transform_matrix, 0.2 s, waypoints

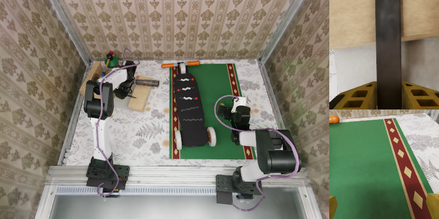R 377 -287 82, 90 -2 -43, -2 -100 -1, 93. L 433 330 39, 9 39 -92, 97 -23 -1, 21. Camera -149 -9 938, 48 7 -87, 10 -99 -3
right matrix: 0.431 -0.022 0.902 0.377 -0.019 -1.000 -0.016 -0.287 0.902 -0.010 -0.431 0.082; gripper: 0.093
left matrix: 0.215 0.973 0.088 0.433 0.889 -0.232 0.393 0.330 0.403 -0.006 -0.915 0.039; gripper: 0.021

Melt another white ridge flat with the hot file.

right matrix: 0.430 -0.023 0.902 0.377 -0.019 -1.000 -0.016 -0.287 0.903 -0.011 -0.431 0.082
left matrix: 0.205 0.962 0.178 0.440 0.891 -0.259 0.372 0.316 0.404 0.082 -0.911 0.075; gripper: 0.000
